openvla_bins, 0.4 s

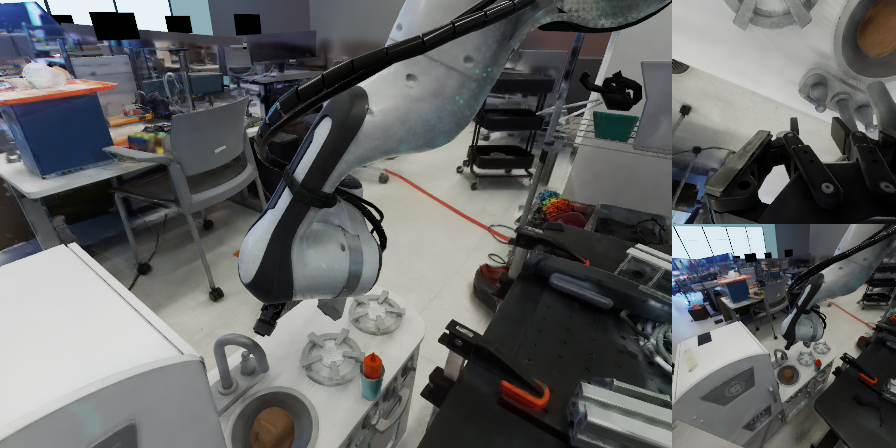R -134 185 672, -40 73 55, -19 52 -83, 38. Camera 631, 0 -87 -49

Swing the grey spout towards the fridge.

128 128 128 129 128 128 111
